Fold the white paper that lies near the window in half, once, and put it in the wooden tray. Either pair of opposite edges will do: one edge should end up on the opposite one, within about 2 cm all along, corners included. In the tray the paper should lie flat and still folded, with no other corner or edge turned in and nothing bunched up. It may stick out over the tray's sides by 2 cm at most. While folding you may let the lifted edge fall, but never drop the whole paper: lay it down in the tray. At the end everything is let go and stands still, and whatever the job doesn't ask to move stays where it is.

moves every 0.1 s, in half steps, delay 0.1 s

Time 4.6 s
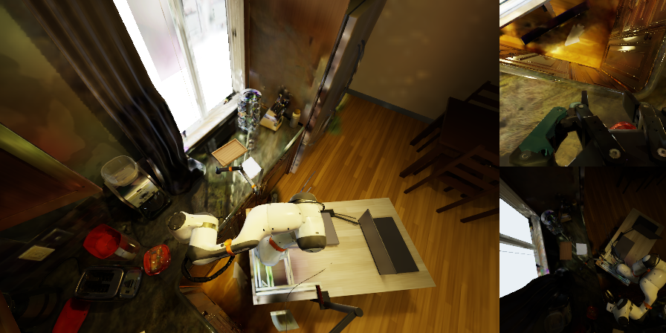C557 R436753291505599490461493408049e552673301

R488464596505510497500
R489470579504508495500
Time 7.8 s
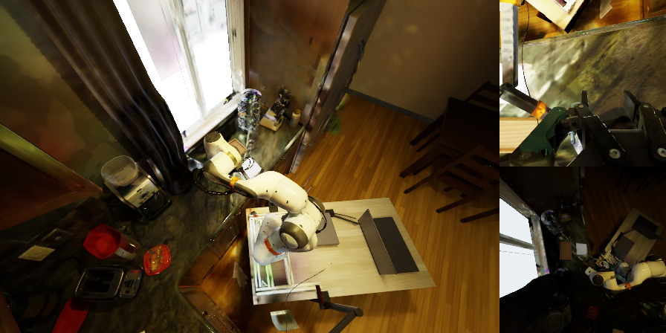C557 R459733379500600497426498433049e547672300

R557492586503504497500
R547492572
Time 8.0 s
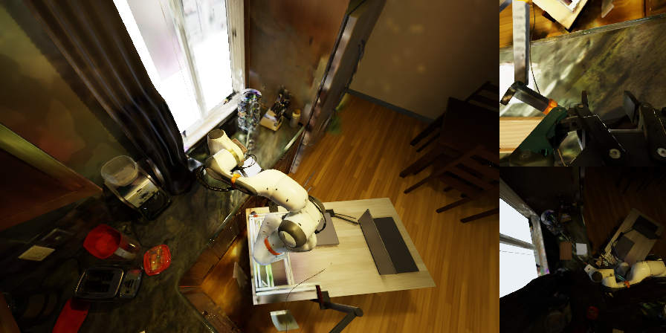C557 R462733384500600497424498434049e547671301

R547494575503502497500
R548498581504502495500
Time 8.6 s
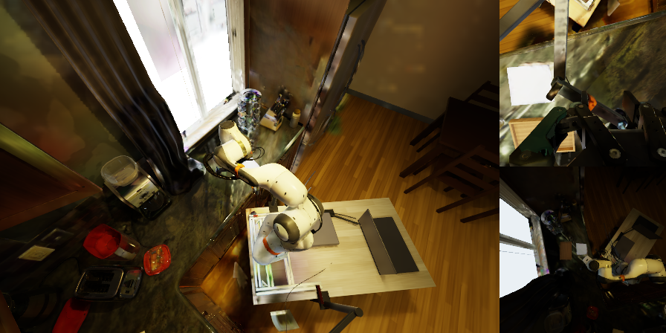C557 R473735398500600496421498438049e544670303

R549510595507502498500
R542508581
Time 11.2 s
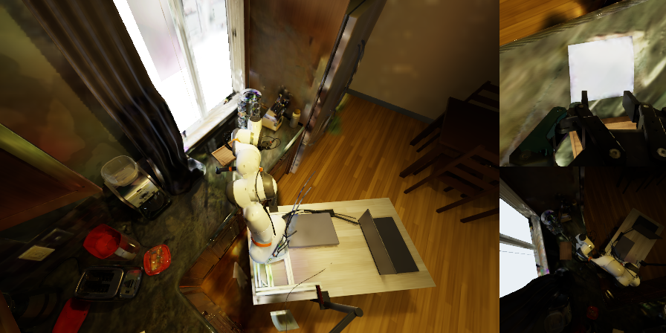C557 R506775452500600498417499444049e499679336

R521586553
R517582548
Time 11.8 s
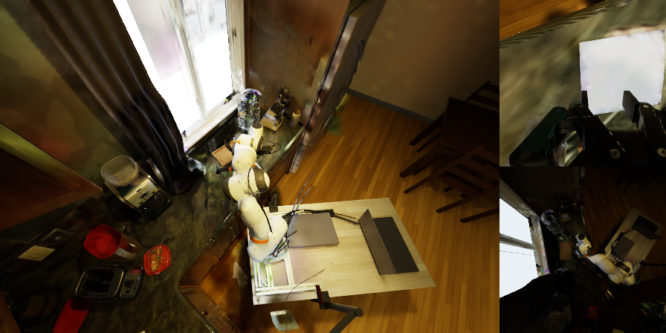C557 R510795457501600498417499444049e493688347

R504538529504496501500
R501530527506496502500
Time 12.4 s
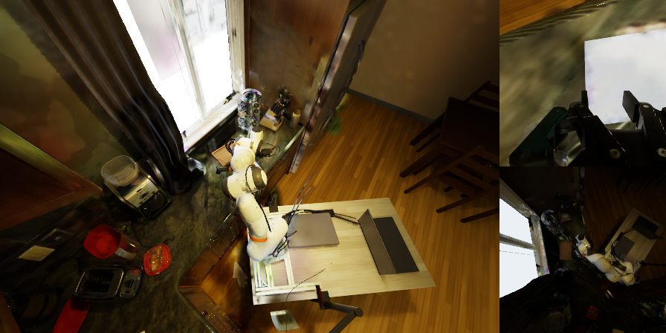C557 R510804459501600498417500444049e491692351

R501518521503496503500
R499518520505496504500
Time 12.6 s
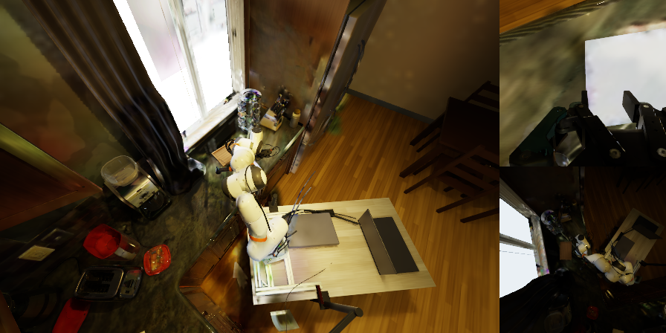C557 R511806459502600498417500445049e491693352

R501516521506496502500
R501510521506496502500
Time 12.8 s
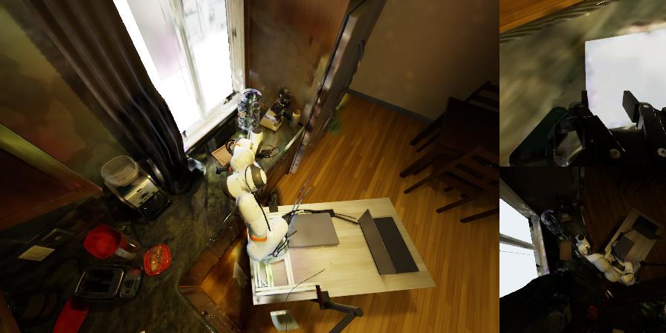C557 R511808459501600498417500444049e491693352

R499504520506496502500
R498500519
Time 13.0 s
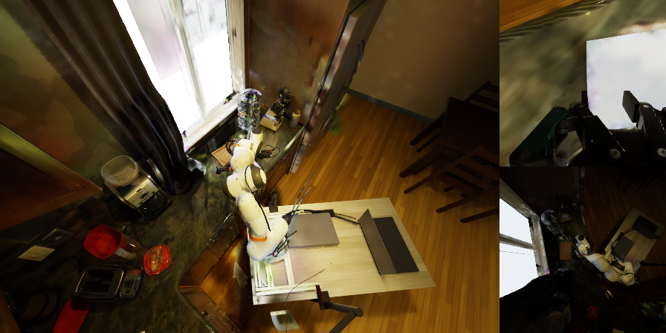C557 R511809459502600498417500444049e491694353

R498498519
R499498517
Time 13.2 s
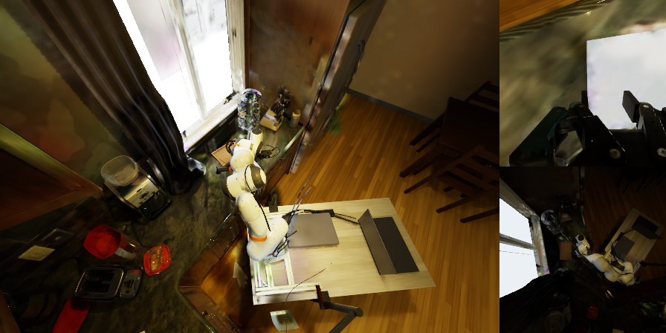C557 R511809459502600498417500444049e491694353

R499498517
R499498514
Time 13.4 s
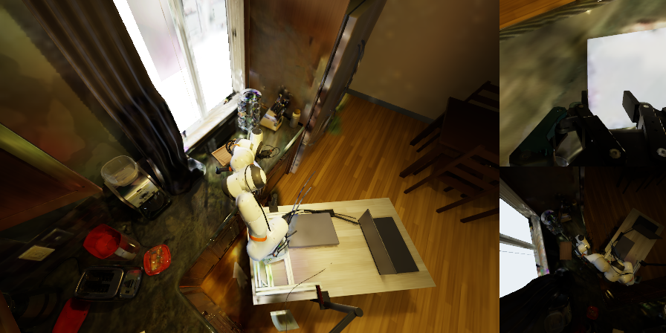C557 R511809460501600499417500444049e491694353

R498498512
R499498507
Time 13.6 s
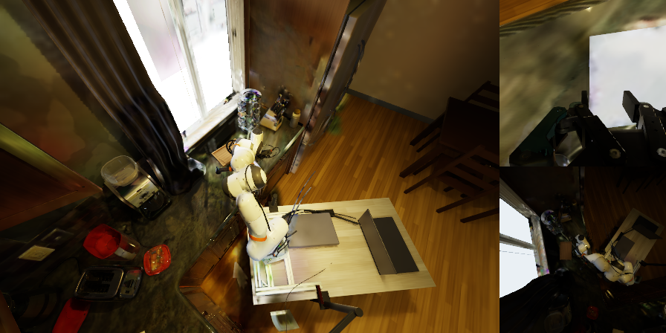C557 R511809461501600500418500443049e491694353

hold
hold
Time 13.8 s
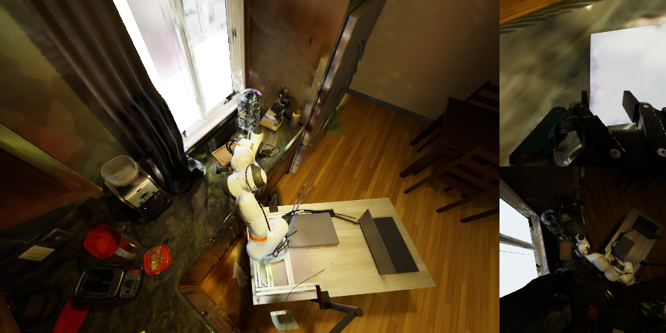C557 R511808462500600500418500443049e491694353

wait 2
R502506501
R502512504
R502510504
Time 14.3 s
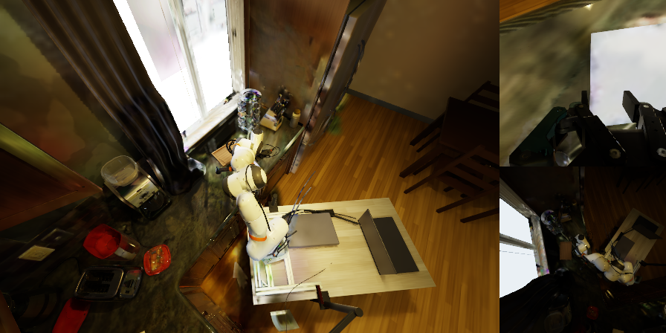C557 R511809462500600500418500443049e491694354

R503514505
R502514507498500499500
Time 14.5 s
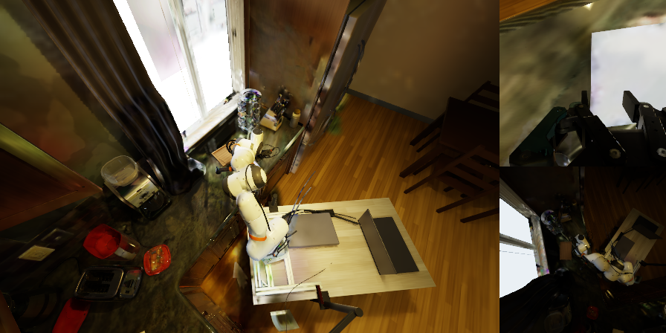C557 R511810462500600500418500443049e491695354

R502512507
R502512507
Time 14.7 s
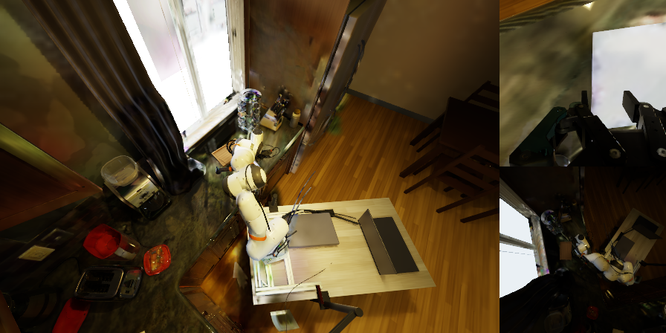C557 R511811462500600500418500443049e491696355

R502514507
R503510505
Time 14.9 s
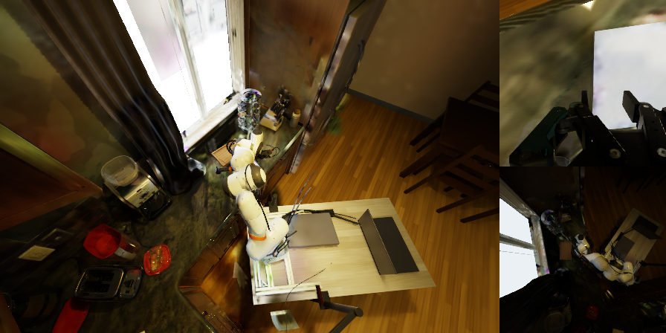C557 R511812463501600500418501443049e491697356

R502512504
R502514501
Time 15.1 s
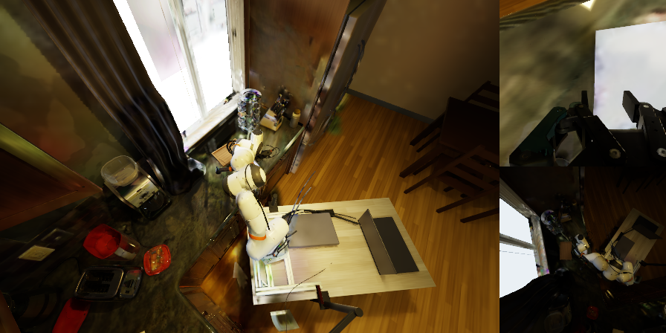C557 R511813463501600500418500443049e491697356

R500512503
R500514500
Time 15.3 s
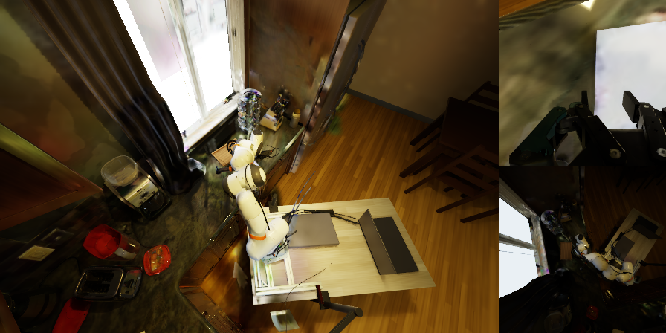C557 R511814463501600500418500443049e491698357

R502516501
R502512501
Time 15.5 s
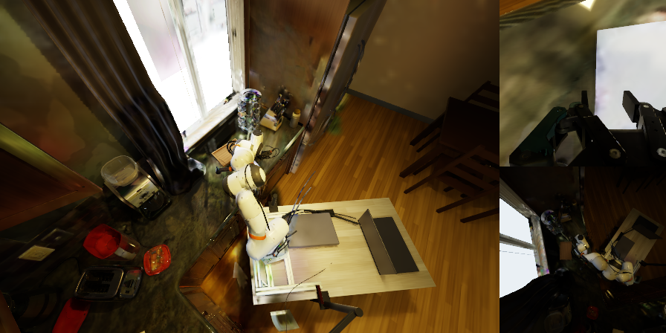C557 R511815463501600500418500443049e491698357

R502514501
R500514500
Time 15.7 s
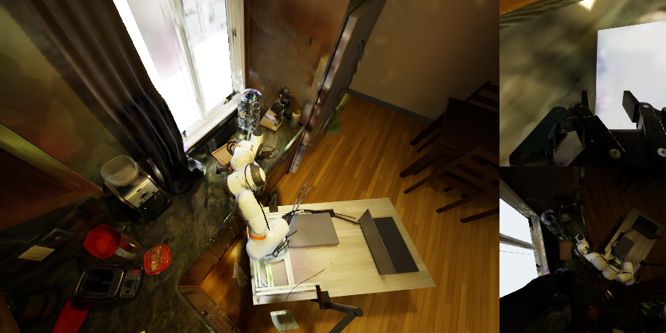C557 R511816463501600499418500443049e491699357

R499512502
R499514502
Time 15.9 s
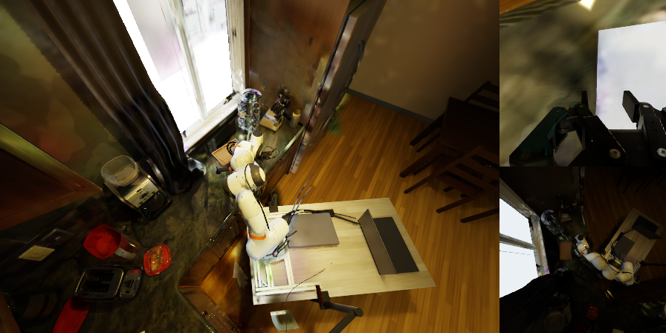C557 R511817463501600499418500443049e491699358

R502516501
R502514501
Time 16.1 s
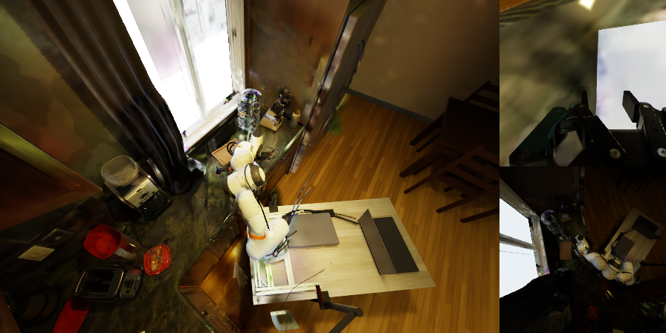C557 R511818463501600499418500443049e490700358

R502516501
R502522501
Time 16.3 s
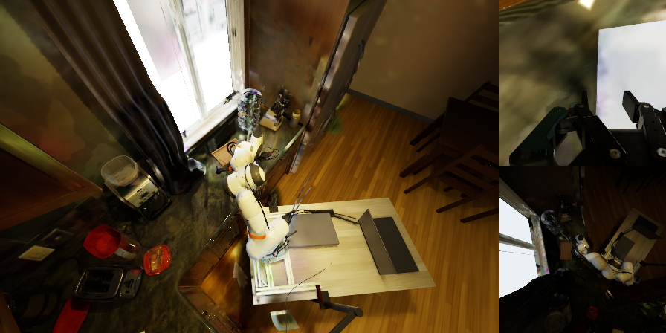C557 R511819463500600500418500443049e491700358

R500500500
hold
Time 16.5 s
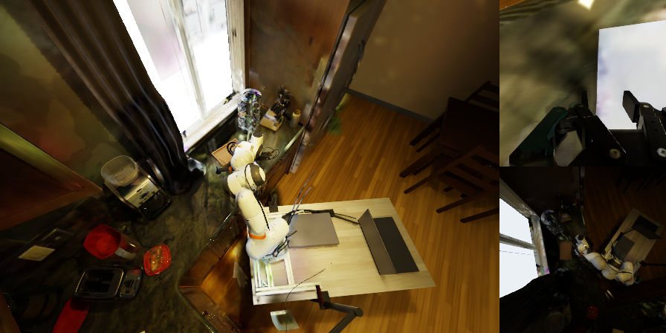C557 R511819463500600500418500443049e491700358

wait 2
R501502498500500500460
R501502498500500500460
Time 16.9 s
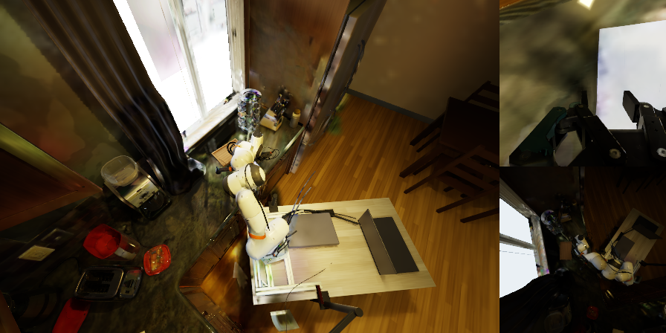C557 R511819464500600500418500443048e491700358

R501502498500500500460
R504504495498500499463
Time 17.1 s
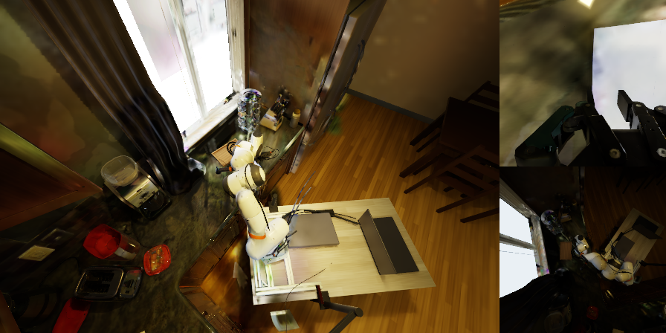C557 R511818464500600500418500443032e491700358

R502508491497500500473
R497508487497500500483
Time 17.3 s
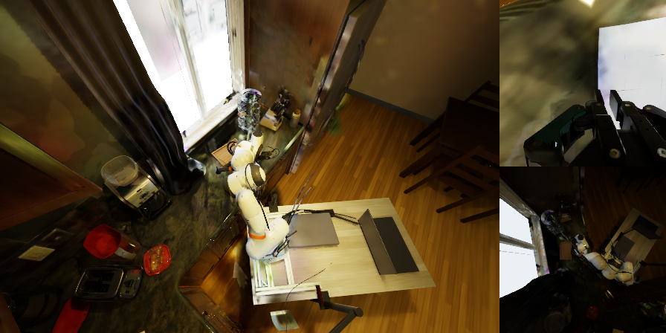C557 R511818465500600501418501443013e491700359

R497508487497500500491
R499506489497500500491
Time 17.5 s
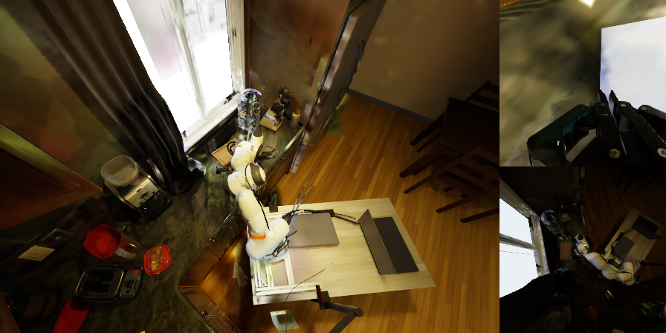C557 R511818465500600501418501443009e491700359

R499506489497500500491
R499506489
R499506489
R499506489
R499506489
R499494489
R499482489
R494450485
R491418482
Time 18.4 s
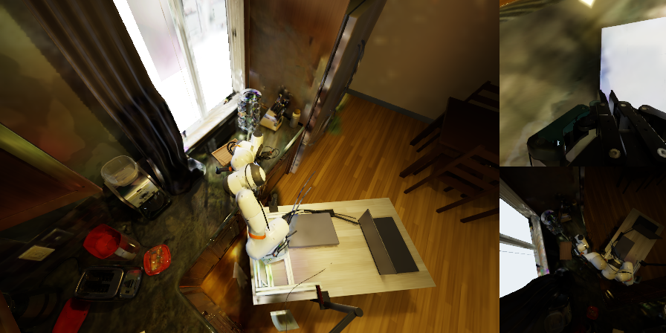C557 R511818465500600501418501443009e491700358

R485380477
R482350472
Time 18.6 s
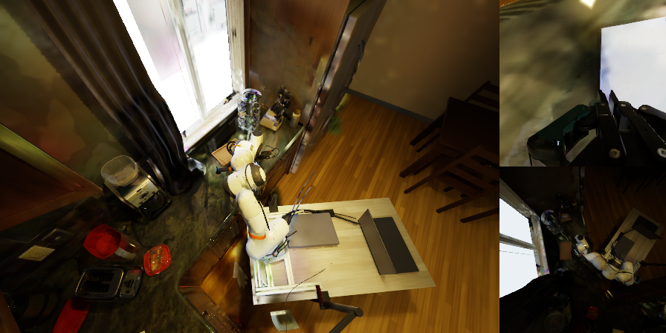C557 R510815465501600501419501441009e491698357

R476338470499510502491
R471338466497518503491
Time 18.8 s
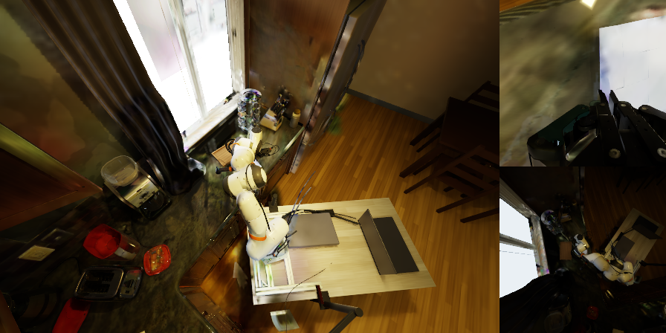C557 R509806464501600501419501441009e492694354

R467350468496530502491
R465362471497540500491
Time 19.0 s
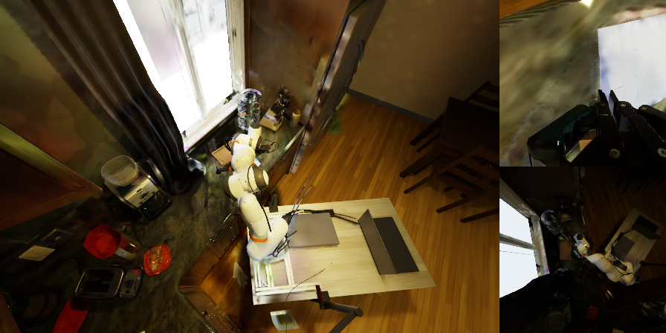C557 R506795463500600501417500444009e493690349

R460376485497548500491
R455388494498554499491
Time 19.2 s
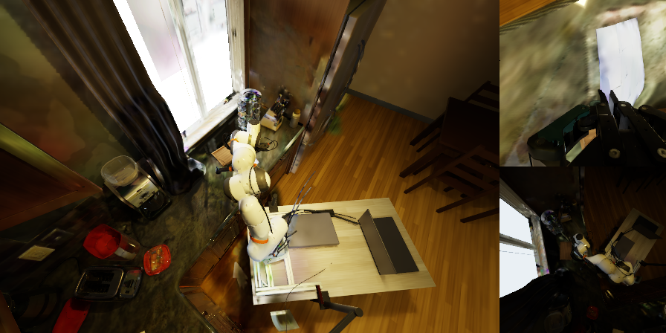C557 R503786462499600501413500451009e494687346

R449404505497558497491
R446416512497558497491
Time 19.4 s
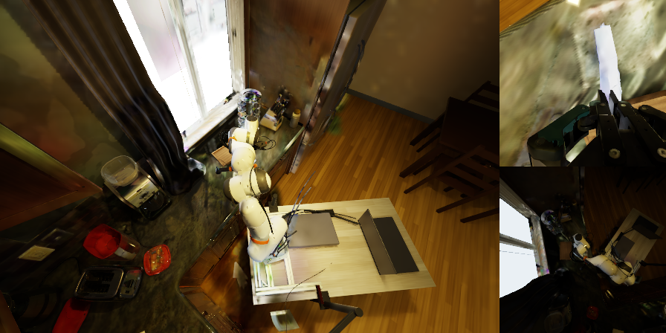C557 R498779462498600501407498463009e494685344

R465440510497544495491
R488460508497528495491
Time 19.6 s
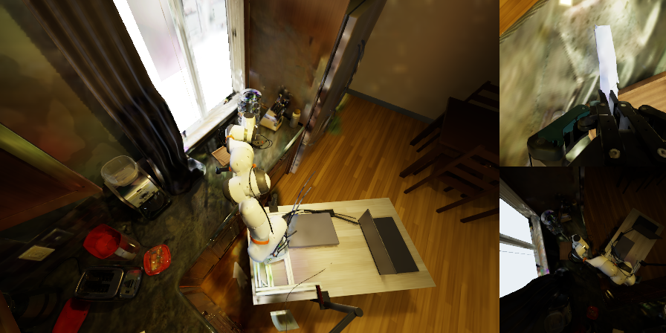C557 R493774462497600501403497475009e494685343

R506476505498516493491
R514484501498510493491
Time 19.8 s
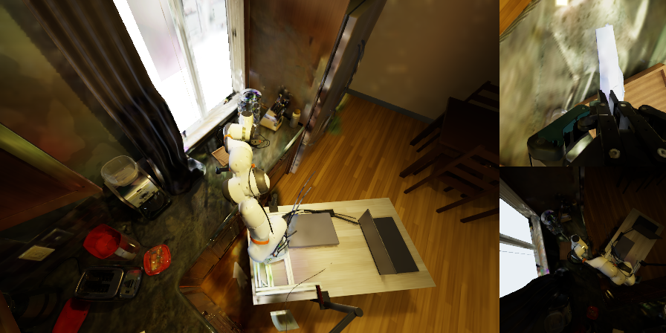C557 R491772463497600501402497480009e493685343

R513482500497508495491
R510480500497508495491
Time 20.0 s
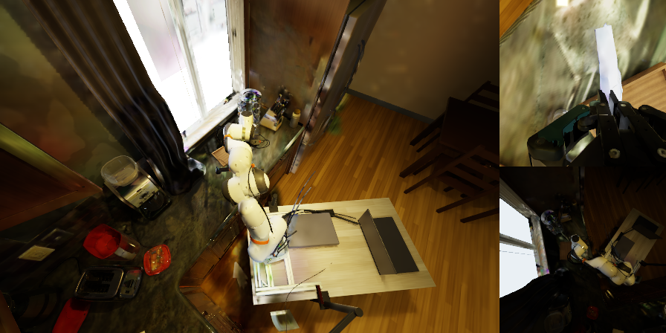C557 R491772463498600500402498481009e493686344

R507482501498506496491
R504488501
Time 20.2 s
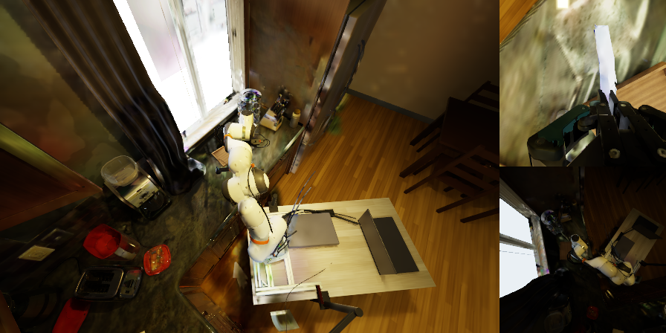C557 R492771463498600500401498483009e493686344

R503494500
hold
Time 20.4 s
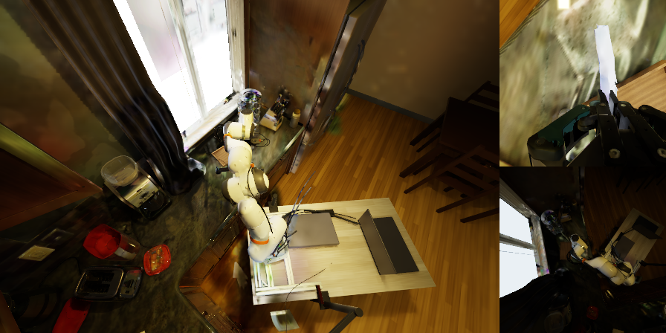C557 R492770463499600500401499484009e493686344

hold
hold
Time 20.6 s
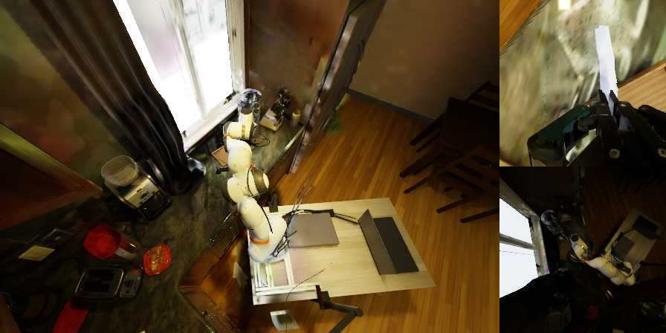C557 R492770463500600500401500484009e492686344

hold
hold
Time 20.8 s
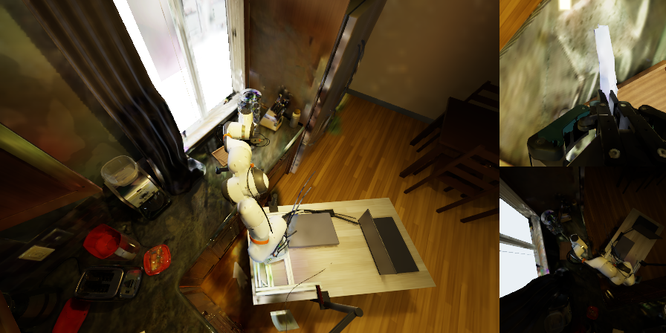C557 R493770463500600499401500484009e492686344

hold
hold
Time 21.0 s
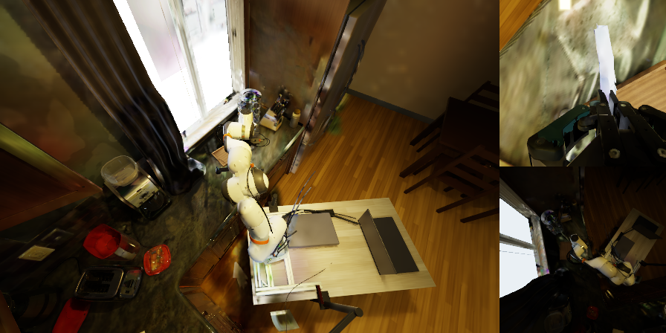C557 R493770463500600499401500484009e492686344

hold
hold
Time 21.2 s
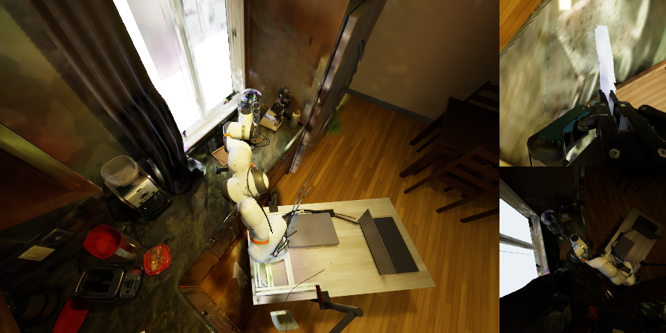C557 R493770463500600499401500484009e492686344

R497500500502504501491
R494498501502510501491
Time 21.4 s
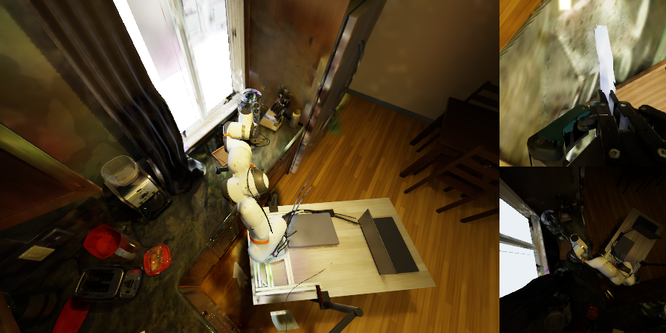C557 R493770463500600499401500484009e492686344

R488496505505524504491
R480494509506536505491
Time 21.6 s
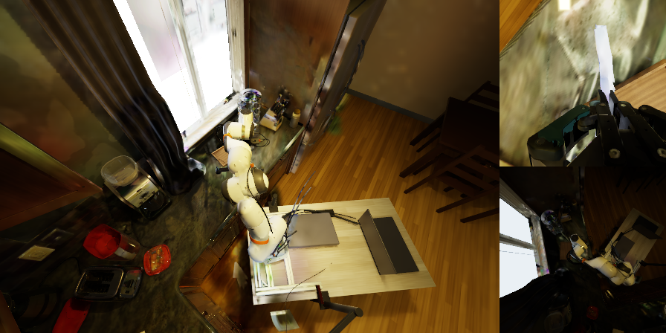C557 R493770463500600499401500487009e492686344

R472492516509544508491
R465492520510550510491
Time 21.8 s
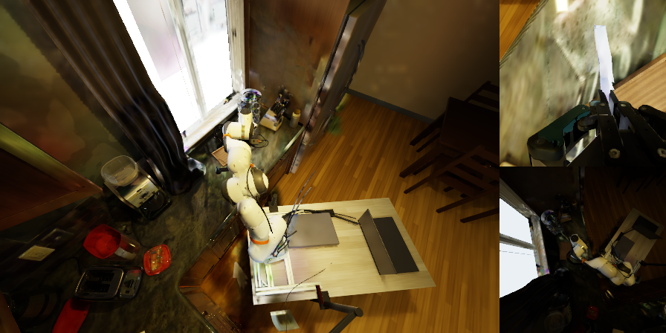C557 R492769463500600500400500496009e492686344

R461492525511552512491
R461494528513554513491
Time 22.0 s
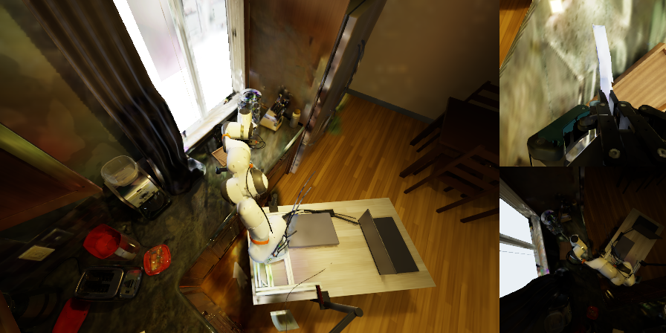C557 R490769464499600501400499509009e491686343

R460494529513554513491
R459496531513554513491
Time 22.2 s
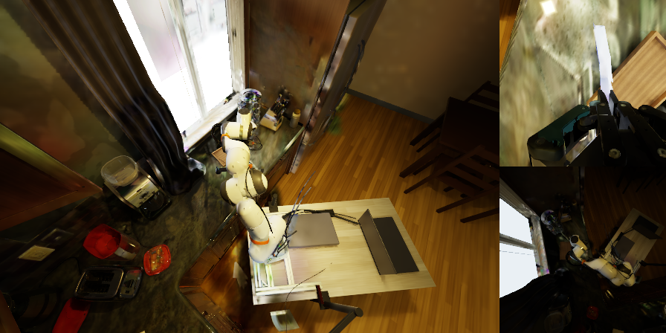C557 R487768465497600503403496522009e491686343

R457500530511556515491
R456502531511556515491
